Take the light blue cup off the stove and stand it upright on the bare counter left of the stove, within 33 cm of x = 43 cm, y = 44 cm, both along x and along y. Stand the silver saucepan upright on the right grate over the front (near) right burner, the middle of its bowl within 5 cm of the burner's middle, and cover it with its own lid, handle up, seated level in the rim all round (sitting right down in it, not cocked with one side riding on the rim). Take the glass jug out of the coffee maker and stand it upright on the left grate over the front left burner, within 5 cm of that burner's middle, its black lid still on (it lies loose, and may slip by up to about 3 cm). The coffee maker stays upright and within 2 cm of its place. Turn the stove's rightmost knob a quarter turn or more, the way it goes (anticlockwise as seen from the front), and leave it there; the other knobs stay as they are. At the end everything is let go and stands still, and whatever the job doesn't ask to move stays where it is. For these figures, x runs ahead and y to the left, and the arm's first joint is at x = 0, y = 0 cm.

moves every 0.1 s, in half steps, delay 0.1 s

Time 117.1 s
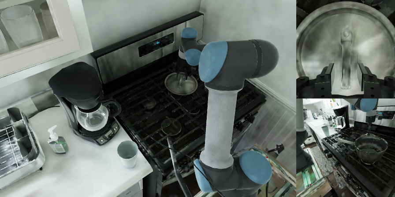C549 R551725487500600500593500462032

hold
hold
hold
R500498500500500500468
R500498500500500500468
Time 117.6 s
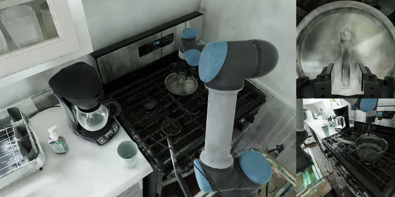C549 R551725487500600500593500462031

R500498500500500500470
R501498502502500499485
R501498502502500499489
R500498500500500500489
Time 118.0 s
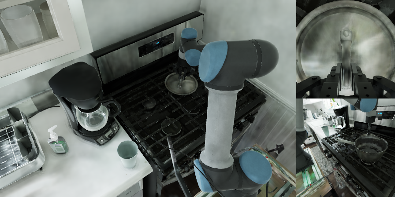C549 R551725487500600500593500462011

R498498501500500500489
hold
hold
hold
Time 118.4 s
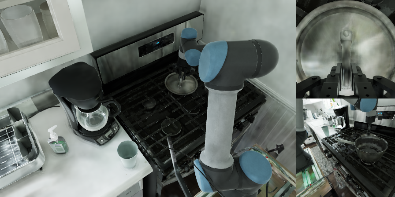C549 R551725487500600500593500462011

hold
R500488500
R500476500
R500466500
R500464500
R501474502
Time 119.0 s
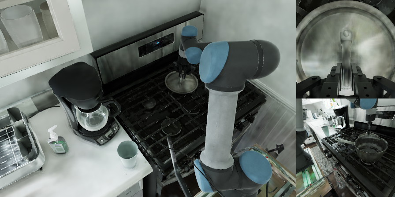C549 R551721487500600500593500462011

R501486502
R499496503
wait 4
R508464504
R525386505500496500490
